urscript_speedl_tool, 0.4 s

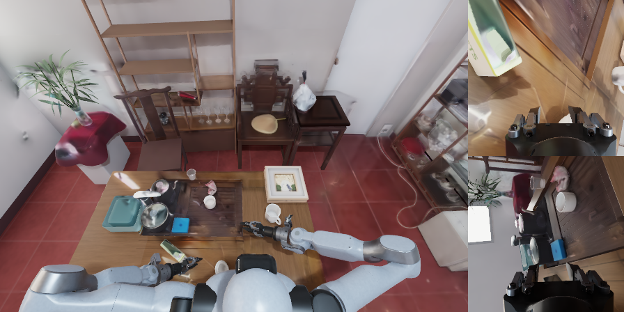R 30 1065 429, -86 37 36, 33 93 -18, 46. L -204 1168 283, 60 70 39, 60 -71 36, 47. Camera 1254, -1 76 65, 100 2 0

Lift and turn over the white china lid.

speedl(in_tool([0.000, 0.000, 0.000, 0.00, 0.00, 0.00]), a=5) # right
rq_move(124) # right
speedl(in_tool([-0.083, 0.026, 0.029, -0.03, -0.27, 0.42]), a=5) # left
rq_move(124) # left
